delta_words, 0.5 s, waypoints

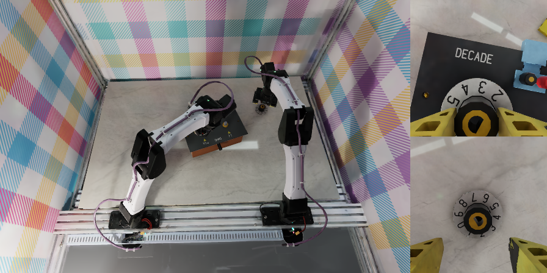R 284 892 697, 7 97 25, 96 -1 -26, 56. L -22 805 510, -24 88 41, 86 0 52, 32. Camera 959, -1 87 49, 100 1 0

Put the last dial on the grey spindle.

R right 1 down 6 tipaway 0 open 1 L close 32
